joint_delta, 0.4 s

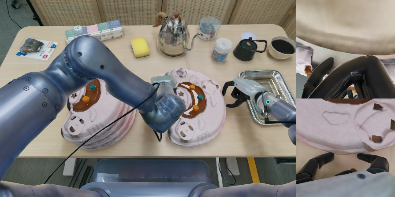R joints 40 -82 -12 -73 -63 54 15, 396 -289 44, -6 51 -86, 99 12 0, 42, tips 1 95 119, -10 128 143, -19 80 94, -33 81 77, -49 81 65. L joints -104 -113 -19 -67 -37 66 46, 389 -74 59, -14 -53 -84, 98 3 -19, 38, tips 15 93 117, 36 124 139, 34 77 90, 45 78 69, 61 79 61. Camera 4 4 700, 52 1 -86, 1 -100 -1

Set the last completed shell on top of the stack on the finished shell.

R512512502466498502494498 L496513490486502494497506t500500500i500500500r500500500
